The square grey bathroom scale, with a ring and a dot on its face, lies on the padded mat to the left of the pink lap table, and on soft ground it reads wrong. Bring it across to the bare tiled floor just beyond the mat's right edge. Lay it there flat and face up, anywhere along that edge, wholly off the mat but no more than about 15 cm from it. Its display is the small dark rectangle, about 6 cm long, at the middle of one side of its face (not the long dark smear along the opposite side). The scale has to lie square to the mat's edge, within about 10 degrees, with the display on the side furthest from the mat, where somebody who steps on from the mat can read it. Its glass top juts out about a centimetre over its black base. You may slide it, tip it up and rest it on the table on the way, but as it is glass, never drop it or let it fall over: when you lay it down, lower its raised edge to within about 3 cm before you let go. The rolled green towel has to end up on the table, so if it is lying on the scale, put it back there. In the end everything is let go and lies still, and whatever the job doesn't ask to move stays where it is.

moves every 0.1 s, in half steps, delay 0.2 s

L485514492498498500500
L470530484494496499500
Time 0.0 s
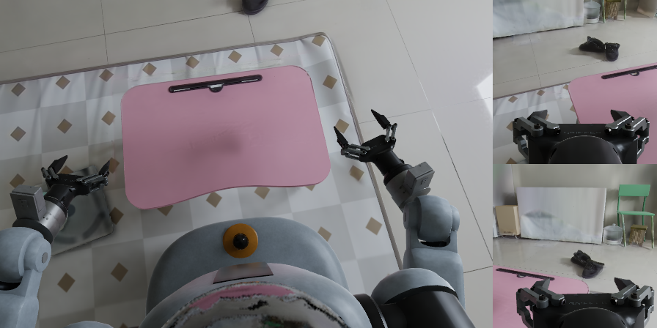C572 R567704347462526589591496541102e585687192 L406709323507560580599502489102e394661171

L453546475492494501500e477454493
L447550472492494501500e469444494
L444556468488496500500
L463536479492496499500
L462532481494496501500
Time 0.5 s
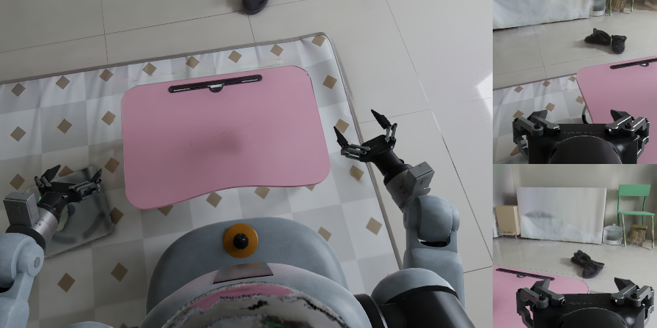C572 R567704347462526589591496541102e585687192 L396718318505564576600501492102e391655170

L457542476492496499500e479466503
L444554470490494501500e475460507
L457540478492496501500
L459540476492494499500
L455544474492494499500
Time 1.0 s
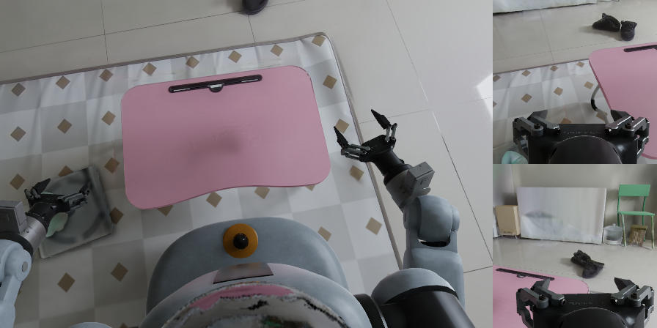C572 R567704347462526589591496541102e585687192 L386728313503569573600501495102e388649171

L448554468490494501500e484478510
L463540477492496501500e482476512
L461540474492496501500
L456546472490496499500
L448554466488494498500
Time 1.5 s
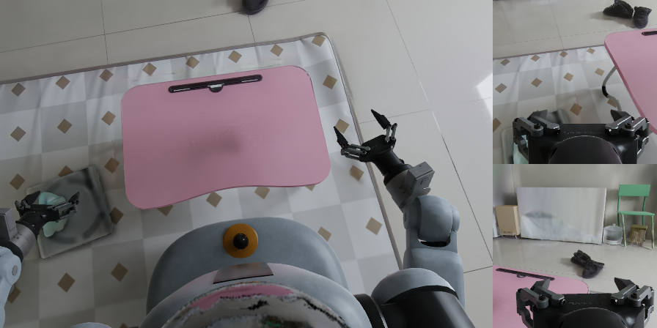C572 R567704347462526589591496541102e585687192 L376737308500573569600501499102e385646173

L461538478492496499500
L463538479494496499500
L455544475492496501500
L448554468490494501500
L463538479494496499500
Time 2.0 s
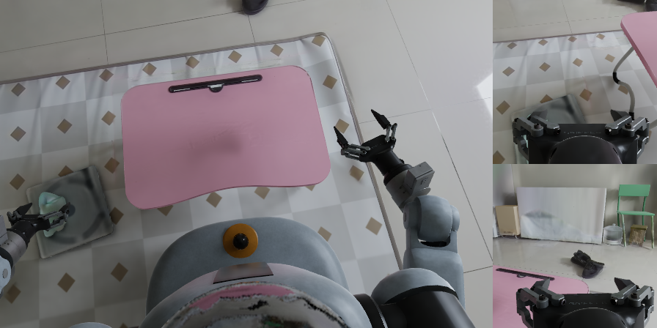C572 R567704347462526589591496541102e585687192 L366748301498578563600500503102e384646175

L463540479494496499500
L457546476492496499500
L450554471490494501500
L463538479492494501500
L464540481492496499500
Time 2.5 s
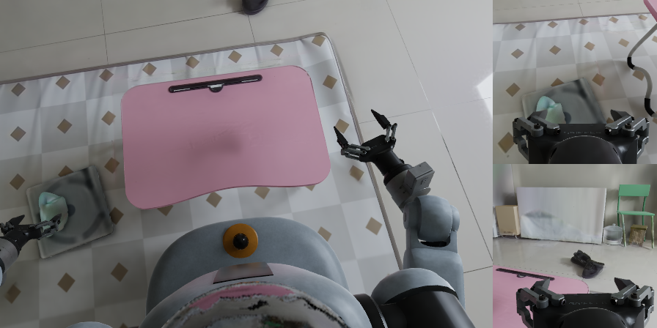C572 R567704347462526589591496541102e585687192 L355759295496582557600501506102e381647179

L458548482492496499500
L449558477490494501500
L466540483494496499500
L471536490494496499500
L475538492494496501500
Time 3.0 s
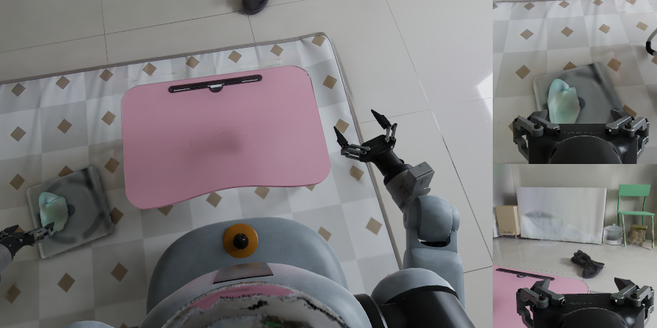C572 R567704347462526589591496541102e585687192 L346769291495585552599500510102e380651185

L477538493494498499500
L483532492496498499500
L484526498496496501500
L494524501
L495518503496498499500
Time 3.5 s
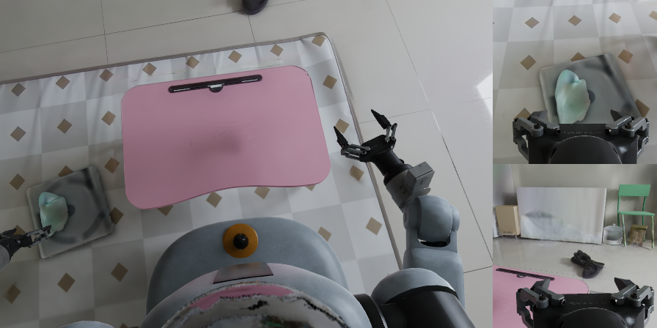C572 R567704347462526589591496541102e585687192 L341777290493587548599501512102e380656189

L496516501
L495516503
L496518501498500500500
L496516501
L498510500
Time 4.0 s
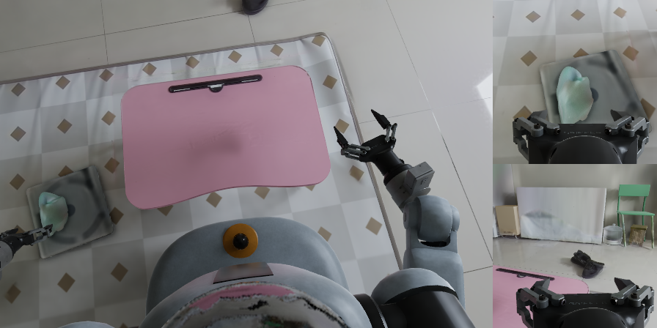C572 R567704347462526589591496541102e585687192 L340781291493588547599501513102e381659191

L500506498
L503504496
L502502498
hold
L496520512
L494536527498498500500
L490548541
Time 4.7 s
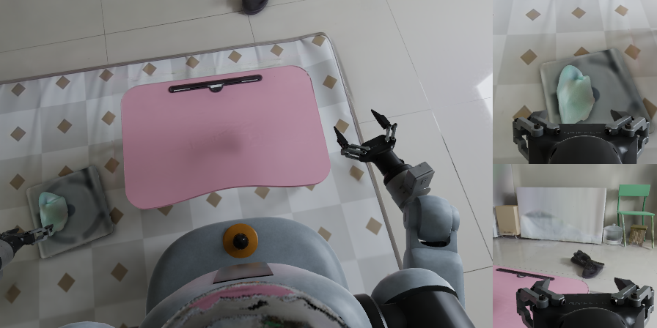C572 R567704347462526589591496541102e585687192 L340783292493588546599501513102e382663195

L487552547
L487542535
L487544533
L485550534
L494536525
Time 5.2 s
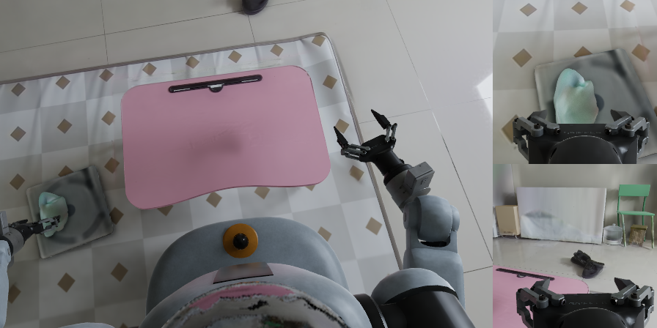C572 R567704347462526589591496541102e585687192 L337795301493589546599501514102e386673207

L492532517
L492534517
L498534516
L496528512
L493522509
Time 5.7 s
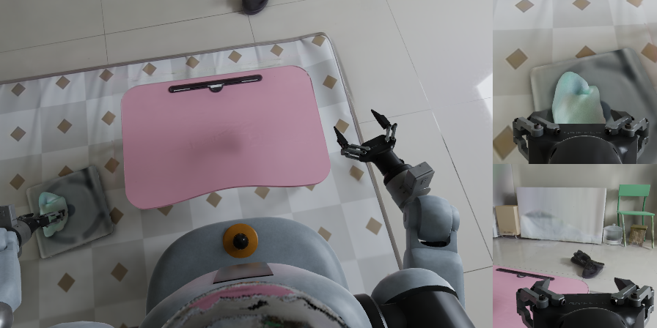C572 R567704347462526589591496541102e585687192 L337804307493589546599501514102e389680218

L497518508
L495514503
L497512504
L497512506
L499514506
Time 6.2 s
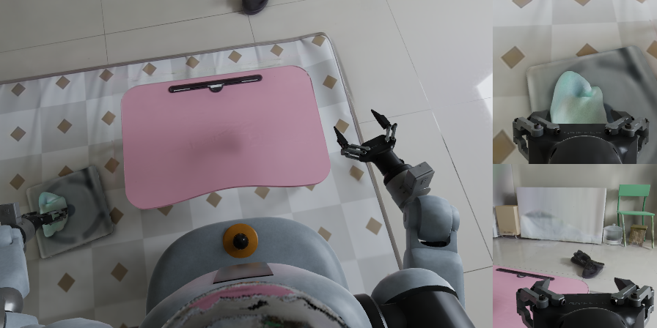C572 R567704347462526589591496541102e585687192 L336808309493589546599501514102e392682226

L497514506
L497510504
L498504502500500500460
L498500498500500500460
L500500498500500500460
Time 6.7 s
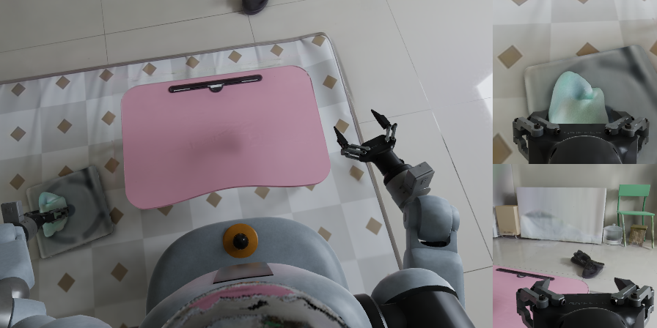C572 R567704347462526589591496541102e585687192 L336810311493589546599501514093e394683231

L500502498500500500460
L500502498500500500460
L500502498500500500460
hold
hold
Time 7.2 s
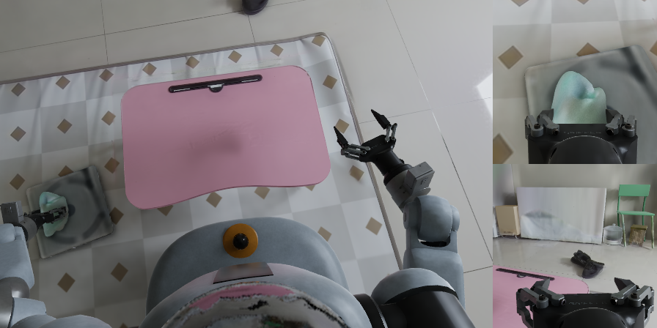C572 R567704347462526589591496541102e585687192 L336810311493588546599501514080e392682229

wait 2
L500480500
L500458500
L505428507
L512410518
L533400535
L550398543
L563394551
